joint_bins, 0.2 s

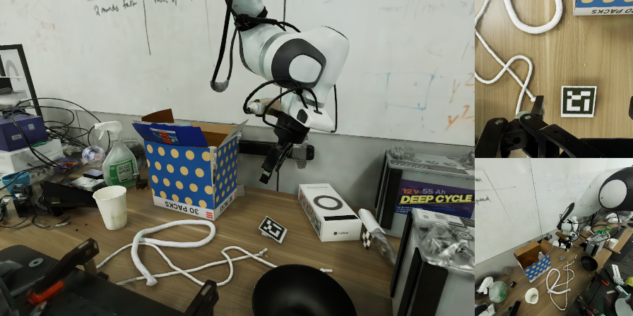R joints -1 33 -11 -113 36 133 50, 569 -58 178, -5 37 -93, 100 1 -5, 83. Camera -5 -249 451, 84 41 -35, 43 -90 -2

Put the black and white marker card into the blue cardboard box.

122 139 131 132 134 135 119 255
